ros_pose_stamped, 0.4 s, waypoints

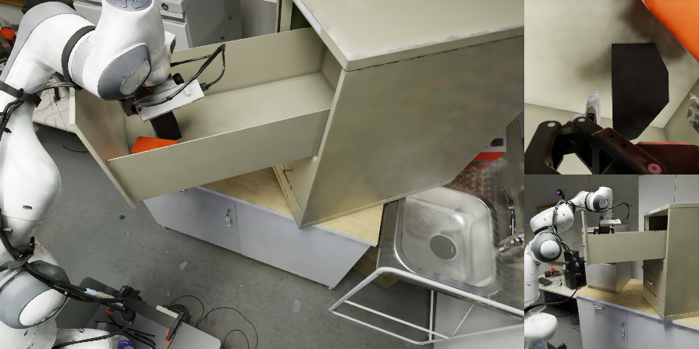R 566 1 541, 17 25 -95, -82 57 0, 88. Camera 149 -455 1115, 52 21 -83, 40 -92 2
pose: {position: {x: 0.5664, y: 0.0012, z: 0.5407}, orientation: {x: -0.458, y: 0.875, z: 0.072, w: 0.137}}
gripper: {position: 0.0884}

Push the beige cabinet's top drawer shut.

pose: {position: {x: 0.5260, y: -0.0697, z: 0.6696}, orientation: {x: -0.438, y: 0.844, z: 0.020, w: 0.310}}
